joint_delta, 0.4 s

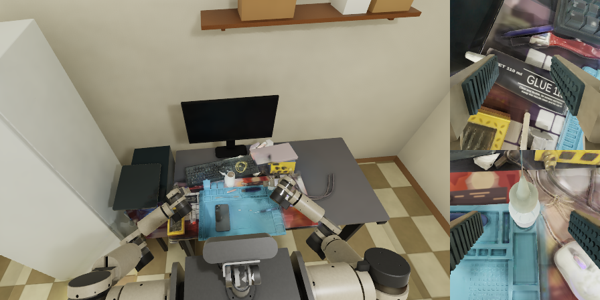R joints 149 -95 40 65 18 -88 -132, 585 -272 89, 52 0 -85, -2 -100 0, 75. L joints -125 -94 147 -82 0 91 -79, 575 256 69, 50 5 -86, 35 -93 14, 49. Camera -122 31 1206, 66 -3 -75, -8 -100 -3

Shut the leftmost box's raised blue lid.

R500500500500500500500501 L540402548681711337496501
